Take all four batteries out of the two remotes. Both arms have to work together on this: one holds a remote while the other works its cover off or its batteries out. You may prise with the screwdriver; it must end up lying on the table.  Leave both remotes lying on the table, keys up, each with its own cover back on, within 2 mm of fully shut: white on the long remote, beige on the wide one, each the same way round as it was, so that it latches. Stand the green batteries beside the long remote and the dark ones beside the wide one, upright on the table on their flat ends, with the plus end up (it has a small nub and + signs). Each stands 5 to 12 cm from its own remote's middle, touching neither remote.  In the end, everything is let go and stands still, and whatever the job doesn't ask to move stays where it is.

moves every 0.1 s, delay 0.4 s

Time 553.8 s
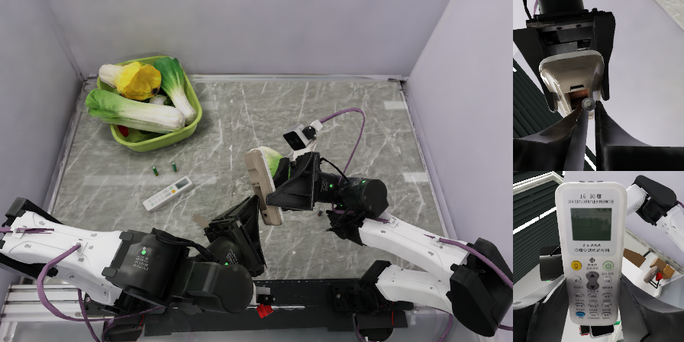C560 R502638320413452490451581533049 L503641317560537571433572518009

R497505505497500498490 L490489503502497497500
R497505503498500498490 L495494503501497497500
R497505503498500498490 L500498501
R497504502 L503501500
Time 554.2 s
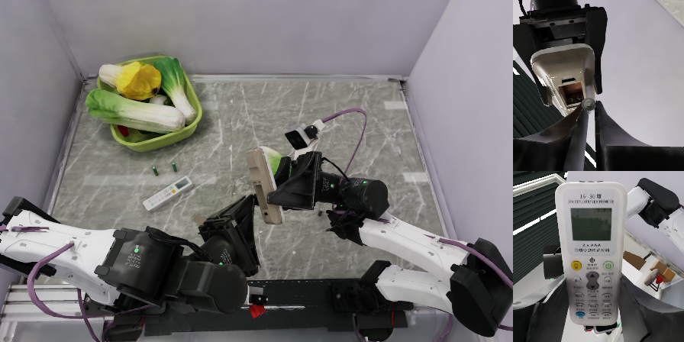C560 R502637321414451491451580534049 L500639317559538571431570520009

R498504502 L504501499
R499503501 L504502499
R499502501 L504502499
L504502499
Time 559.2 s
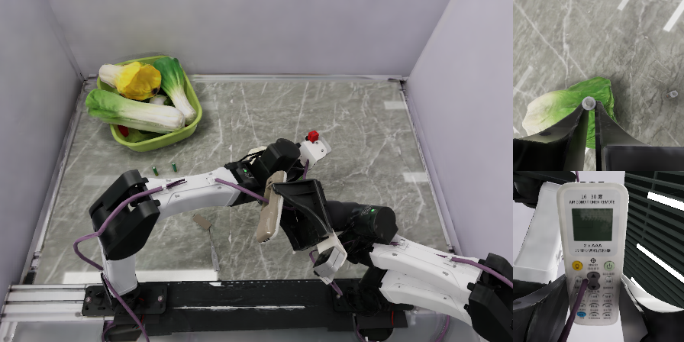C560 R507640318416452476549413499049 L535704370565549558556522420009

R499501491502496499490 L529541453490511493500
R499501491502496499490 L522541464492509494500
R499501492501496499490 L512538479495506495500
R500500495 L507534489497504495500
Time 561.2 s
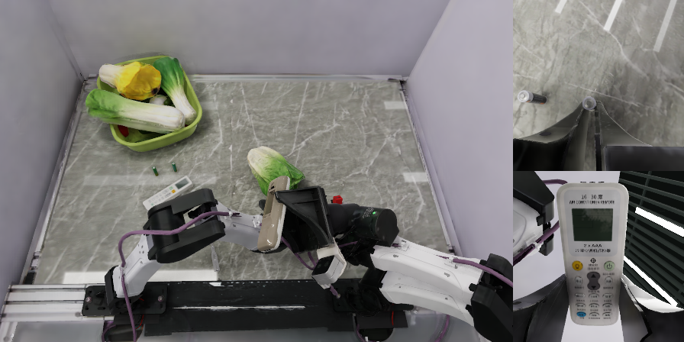C560 R507640315417453470551414491049 L555734343580549535540501408009

L498510501
L498511500
L498512500
L499510501
L499509501
L499507501
L499506501
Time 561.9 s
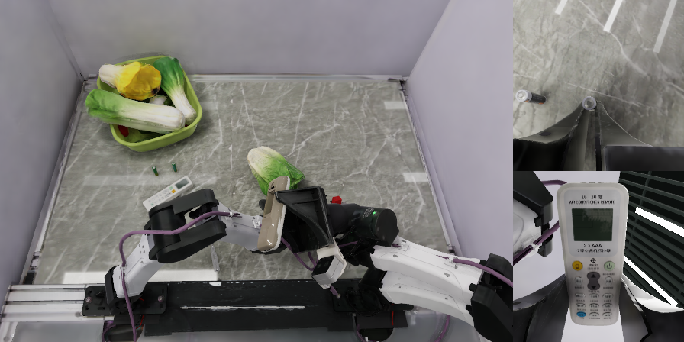C560 R507640315417453470551414491049 L555735343580549535540501408009

L499506501
L499506501
L499506501
L499503500
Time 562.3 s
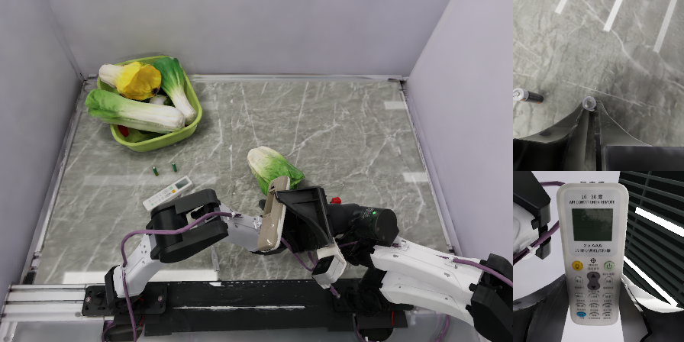C560 R507640315417453470551414491049 L555736343580549535540501408009

hold
hold
hold
hold
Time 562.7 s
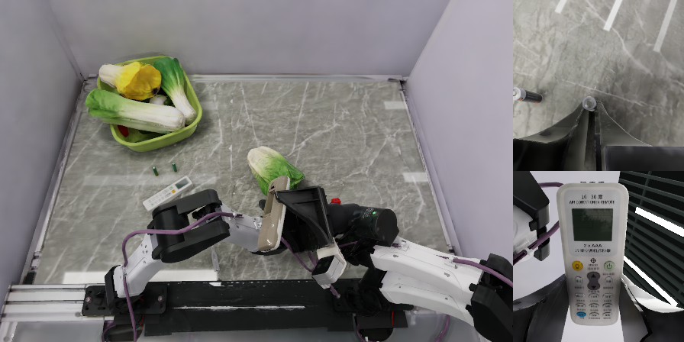C560 R507640315417453470551414491049 L555737343580549535540501408009

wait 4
L499502500
L499503500
L499503500
L499503500
L499503500
L499503500
L499503500
L499503500
L499503500
L499503500
L499503500
L499503500
L499503500
L498503500
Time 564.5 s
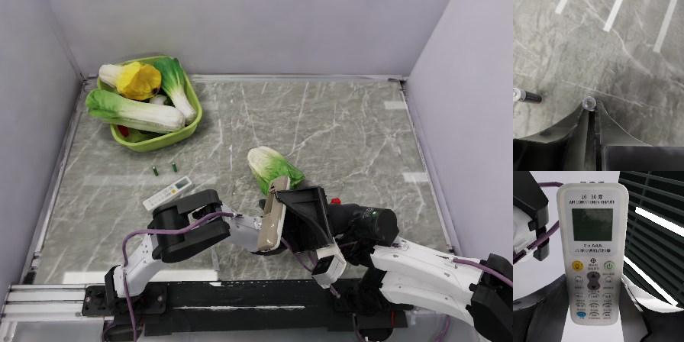C560 R507640315417453471551414491049 L555737343580549535540501408009

L498503500
L498504500
L498505500
L498505500
L498505500
L498505500
L498505500
L497505499
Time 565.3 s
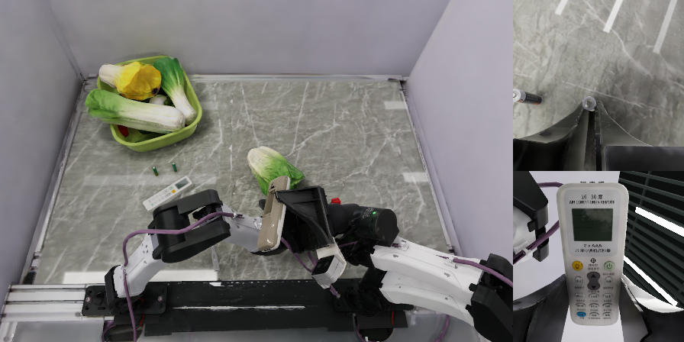C560 R507640315417453471551414491049 L555737343580548535540501408009

L497504499
L497504499
L497504499
L498504499
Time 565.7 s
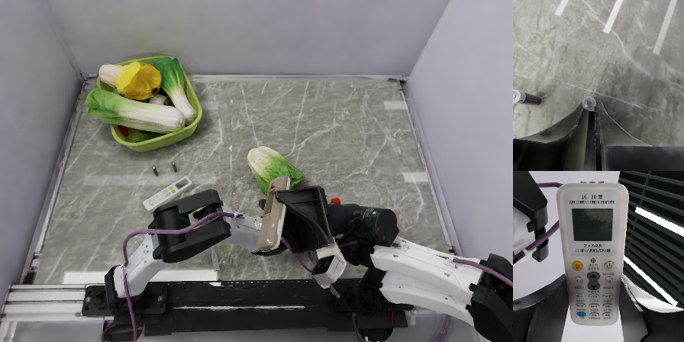C560 R507640315417453471551414491049 L556737343580548535540501408010

L497504499
L497504499
L497504499
L498504499
L498504499499501501514
L498503499
L498504499
L499503496499501502492
L499503496499501502491
L499503496500501502493
L499503497
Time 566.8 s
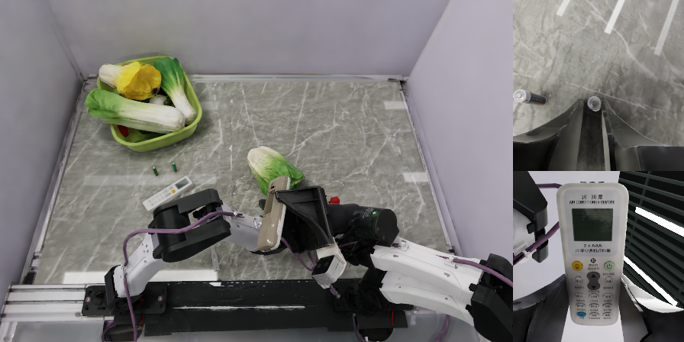C560 R507640315417453471551414491049 L555737344580547536541501409022

L499503497
L498503498
L498503499500500502518
L498503499500500502518
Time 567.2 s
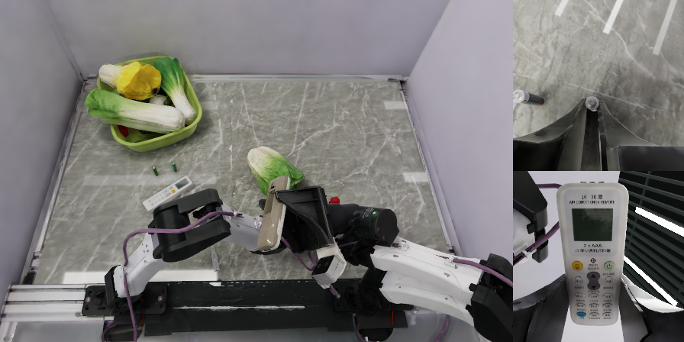C560 R507640315417453471551414491049 L555737344581548535540500408014

L498503499500500501513
L498502501
L499502500
L498502500
L499502500
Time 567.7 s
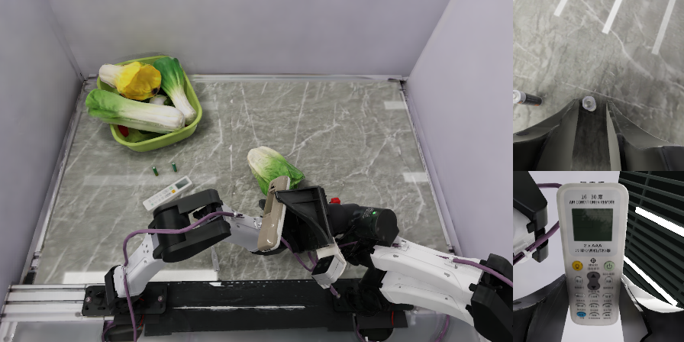C560 R507640315417453471551414491049 L556737343581548535539500408032

L498502501
L498502501
L499502500
L499502500
L499502500
L499502501
L498502501
L499502500
L499502500
L499502500
L499502500
L499502500
hold
L492489497
L486476494
L472462496495496502500
L465448499491493502500
L462446509484486500500
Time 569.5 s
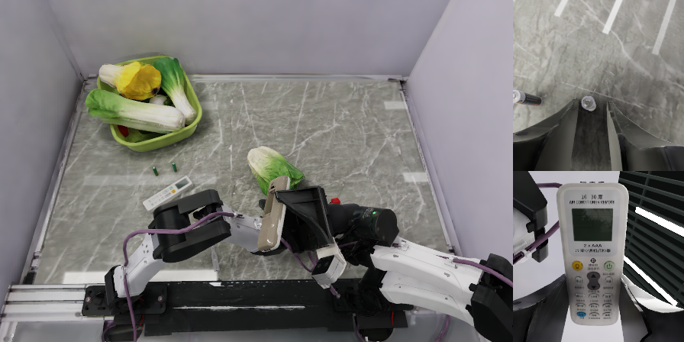C560 R507640315417453471551414491049 L555737343581547535539500408032

L465443522480478496500
L470441531478471491500
L473441532478468489500
L475444530479466488500
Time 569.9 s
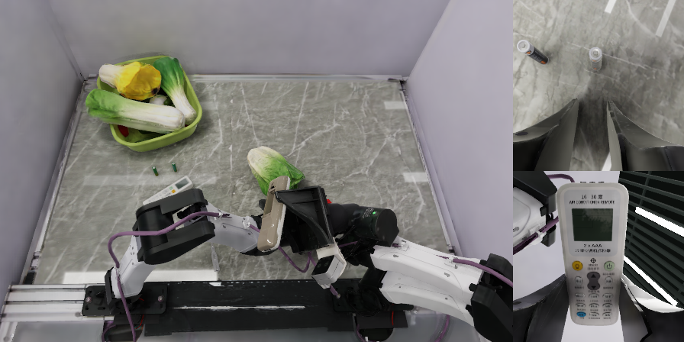C560 R507640315417453471551414491049 L543738340572560534543499410032

L476447530481466487500
L477452533484464487500
L478457536486464487500
L478460535488463488500
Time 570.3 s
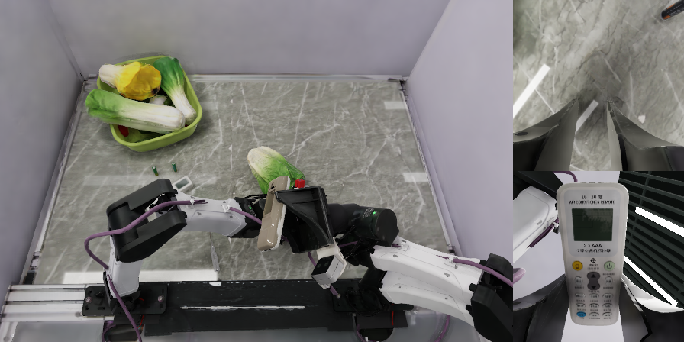C560 R507640315417453471551414491049 L523737345552578534567487427032

L478462534489463489500
L478462532491463489500
L476464530492462490500
L476463528493462491505
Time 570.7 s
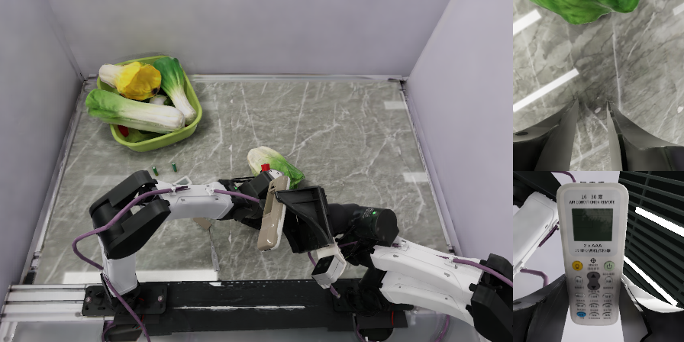C560 R507640315417453471551414491049 L505738349532590531590482460032

L475462526494461491505
L476459524496460492500
L477455524498460491500
L478453521499460492500
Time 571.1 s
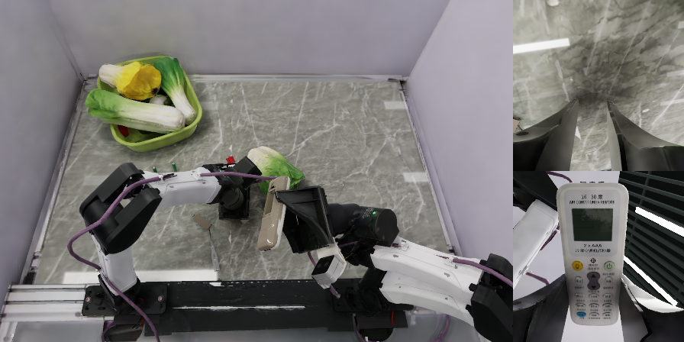C560 R507640315417453471551414491049 L489739352514597522599486498032

L478453520500459493500
L481455518501461494500
L483457518502463494500
L492470520505469493500
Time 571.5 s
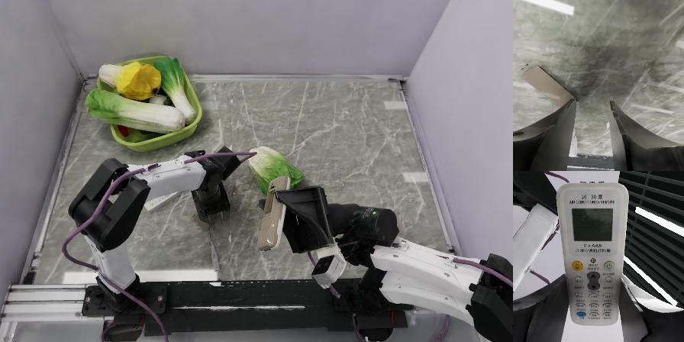C560 R507640315417453471551414491049 L473737350498600508593499537036

L498481523508474493500
L508494526512483491500
L513504526513489490500
L517501529515493490500
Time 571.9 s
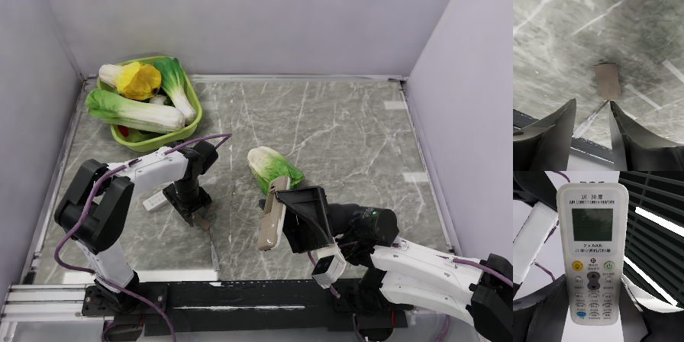C560 R507640315417453471551414491049 L460732347488599493573513567036

L521495536517495489500
L523490540518496488500
L522488538517497489500
L521488536516497489500
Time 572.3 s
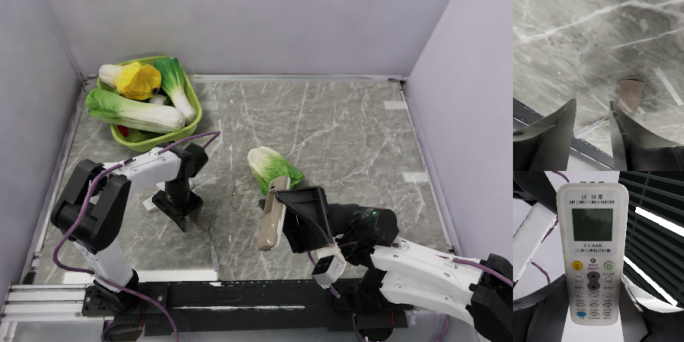C560 R507640315417453471551414491049 L455735343486598486562520576036

L520488535516497489500
L519488533515497490500
L517487530513498491500
L514487526511499493500
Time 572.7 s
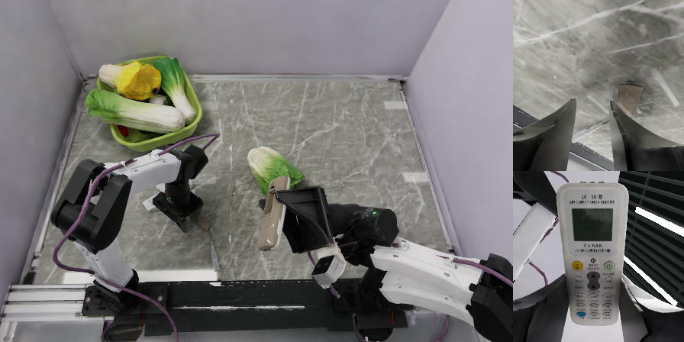C560 R507640315417453471551414491049 L456736344487598488561518577036

L510490519509500495500
L505495510505500497500
L501500502
L499502499
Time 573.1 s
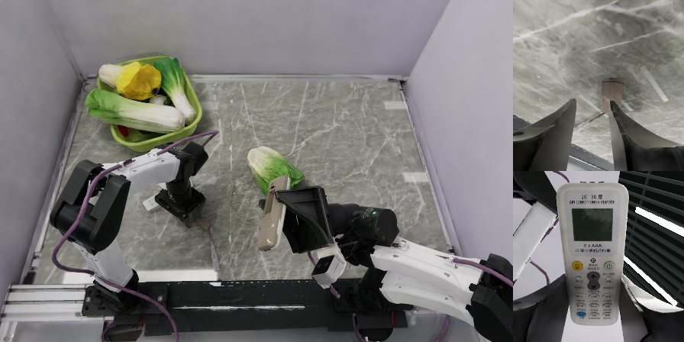C560 R507640315417453471551414491049 L459735349492600494560509580036

L498502497
L498502497
L498502497
L498502497
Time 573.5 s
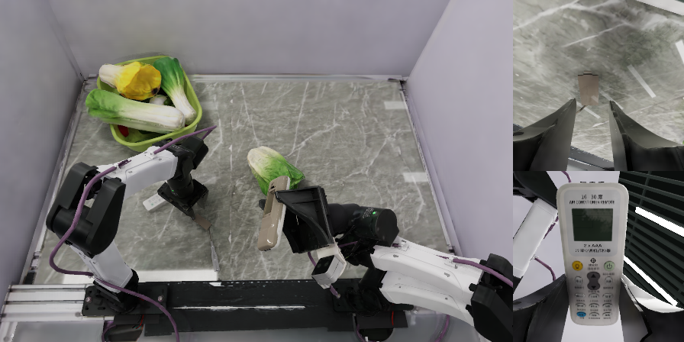C560 R507640315417453471551414491049 L461733353497600501560501580036

L498502497
L498502497
L498502497
L498502497
L498508496497500499500
L497513496496500497500
L498514496496500497500
L499516496496501497500
L501516497497502497500
L501516497497503496500
L500514497497502497500
L501512498498502497500
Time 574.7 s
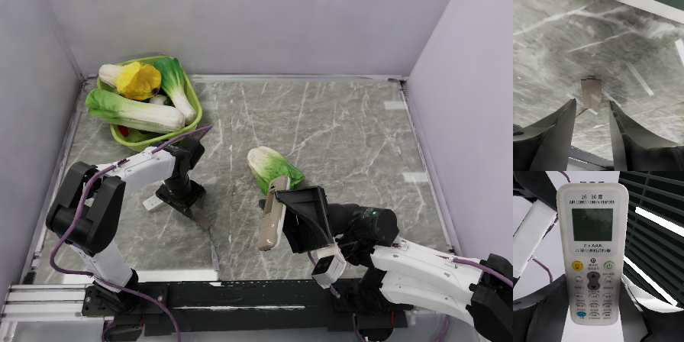C560 R507640315417453471551414491049 L460735352499600498558502582036

L502511498499502498500
L502511498
L501511498
L501511498
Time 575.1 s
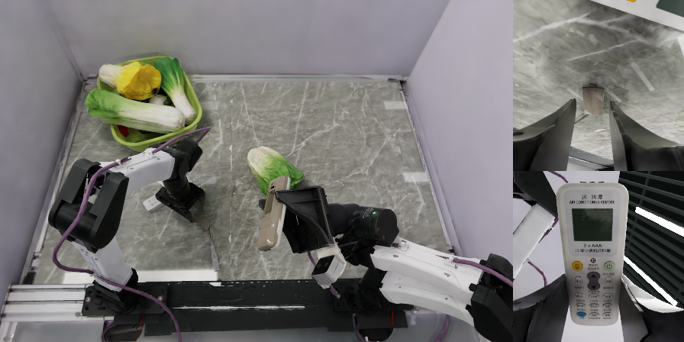C560 R507640315417453471551414491049 L460737352501600496558502582036

L500511498
L500509497
L500508497
L500507497
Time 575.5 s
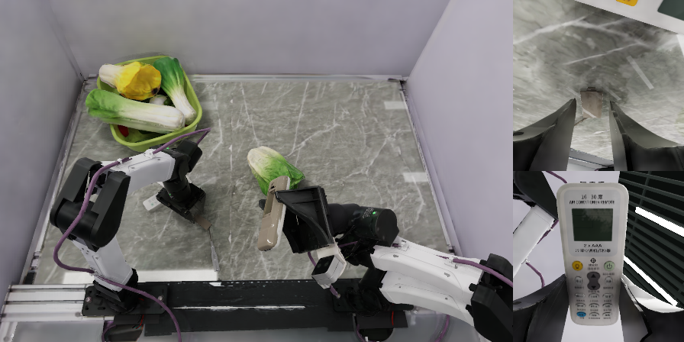C560 R507640315417453471551414491049 L460738352502600497558501582036

L500506497
L500506497
L500505497
L500504499
